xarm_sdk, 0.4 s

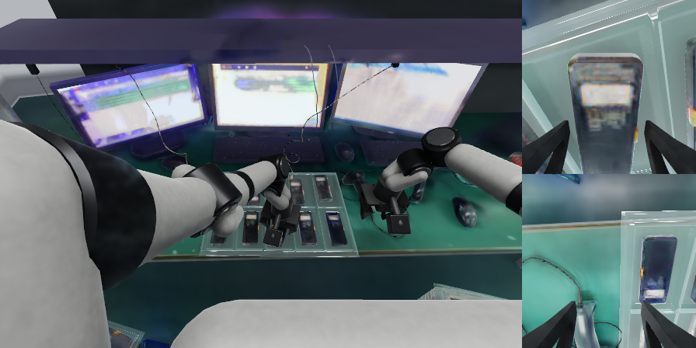R 466 -243 124, 0 0 -100, 1 100 0, 52. L 491 2 20, 1 0 -100, 29 96 0, 61. Base. Camera 63 61 695, 70 0 -72, 0 -100 0
right.set_servo_cartesian([465.5, -242.7, 124.3, 179.7, 0.1, 179.6])
right.set_gripper_position(494)
left.set_servo_cartesian([491.4, 1.8, 19.8, 179.9, 0.3, 162.9])
left.set_gripper_position(579)
base.move(0.0, 0.0, 0.0)

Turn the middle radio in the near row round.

right.set_servo_cartesian([465.7, -242.6, 124.3, 179.8, 0.2, 179.6])
right.set_gripper_position(492)
left.set_servo_cartesian([491.8, 2.5, 19.8, 179.6, 0.4, 162.7])
left.set_gripper_position(32)
